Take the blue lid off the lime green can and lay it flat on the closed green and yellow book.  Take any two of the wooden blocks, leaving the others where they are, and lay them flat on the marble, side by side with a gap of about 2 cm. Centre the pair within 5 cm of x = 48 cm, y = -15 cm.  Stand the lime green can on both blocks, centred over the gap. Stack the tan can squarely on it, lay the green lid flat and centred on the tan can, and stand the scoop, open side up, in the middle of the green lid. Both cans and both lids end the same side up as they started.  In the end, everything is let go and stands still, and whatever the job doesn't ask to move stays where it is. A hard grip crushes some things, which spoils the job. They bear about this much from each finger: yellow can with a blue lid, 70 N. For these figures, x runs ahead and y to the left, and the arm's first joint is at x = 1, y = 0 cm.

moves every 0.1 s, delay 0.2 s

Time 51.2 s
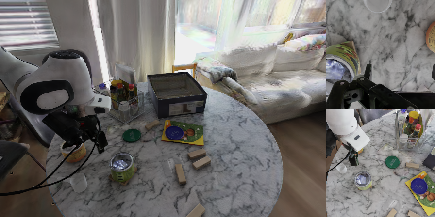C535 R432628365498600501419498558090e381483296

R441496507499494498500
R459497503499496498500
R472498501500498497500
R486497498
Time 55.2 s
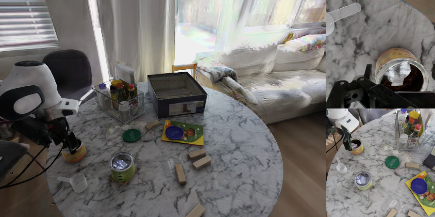C535 R408638368500600498413501550090e379484301

R506510514
R506507515
R506506515
R505504514
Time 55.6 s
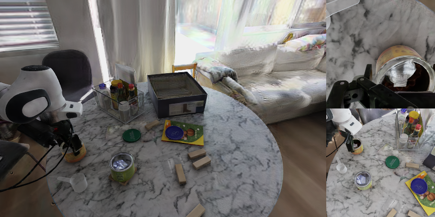C535 R410641370499600498414501550090e382486305

R504503512
R503502509
R502501507
R501501505
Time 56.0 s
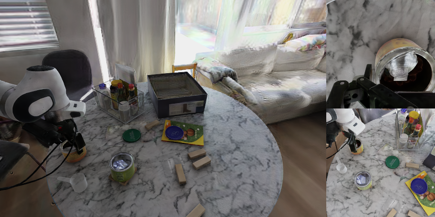C535 R412642373500600499414500550090e383488307

R500501504
R500500504501502500470
R499500503501502500470
R499500503501501500473
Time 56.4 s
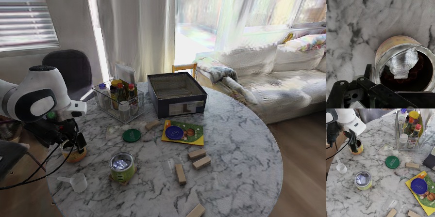C535 R412642374500600499414500551088e383488307

R498501502501501500475
R499500502501500500475
R499500501501500500475
hold
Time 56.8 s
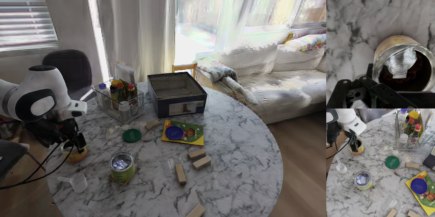C535 R412642374500600499414500551085e383488307

hold
hold
hold
R499495499
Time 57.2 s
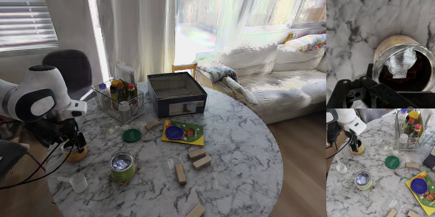C535 R412642375500600500414500551085e383488307

R499490499
R505480496
R512470493500502500490
R526458486500503500490
R537450478499504500490
R547447472498504500490
R551446468498505501490
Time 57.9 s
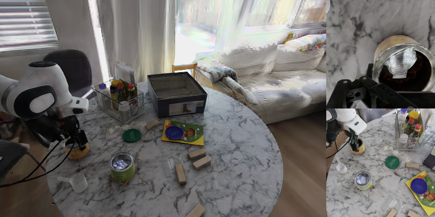C535 R419634373501600501417500556085e381485302

R554450467498505501490
R554453468498505502490
R555459468499505502490
R555464469499505502490
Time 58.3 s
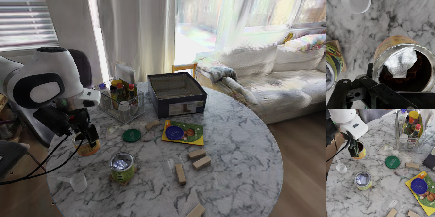C535 R437622365502600501421501561085e380482294

R557474469499505502490
R558483469499505503490
R551495473499504503490
R544507478499503504490
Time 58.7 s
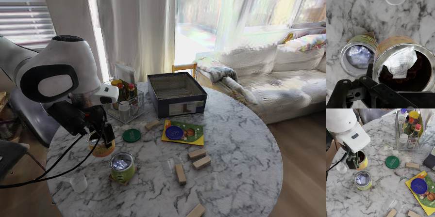C535 R453616357503600501425502566085e381482291

R530513486499502504490
R520514492499500504490
R512509498499499503490
R507502501
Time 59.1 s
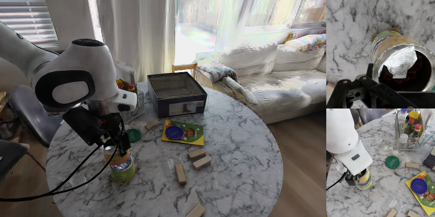C535 R463619351502600500428501570085e386483292

R505498502
R504495501
R503495501
R503495500
